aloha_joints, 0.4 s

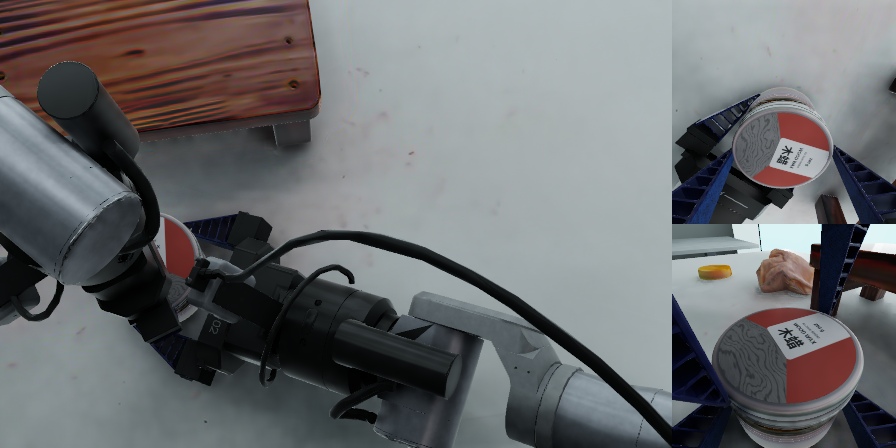R joints -32 -12 66 -63 -17 -8 -82, 346 176 13, 44 85 -29, 89 -46 0, 93. L joints -36 39 -31 -103 49 100 -66, 347 177 71, 0 0 -100, 94 34 0, 97. Camera 171 29 857, 23 -3 -97, -13 -99 0
[-0.629, 0.678, -0.535, -1.794, 0.853, 1.739, -1.144, 0.94, -0.559, -0.218, 1.149, -1.108, -0.303, -0.135, -1.423, 0.90]

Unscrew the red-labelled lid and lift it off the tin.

[-0.629, 0.678, -0.535, -1.793, 0.853, 1.739, -1.144, 0.55, -0.564, -0.220, 1.155, -1.104, -0.305, -0.139, -1.415, 1.00]
